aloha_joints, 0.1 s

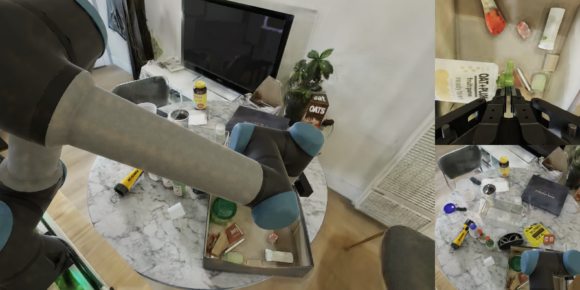R joints -231 -58 90 -110 -91 -3, 480 -385 159, -15 15 -98, -74 -68 0, 5. Camera 122 -470 729, 60 41 -68, 60 -80 4
[-4.032, -1.018, 1.574, -1.913, -1.584, -0.061, 0.06]

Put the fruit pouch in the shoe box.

[-4.052, -0.891, 1.632, -2.098, -1.583, -0.053, 0.00]
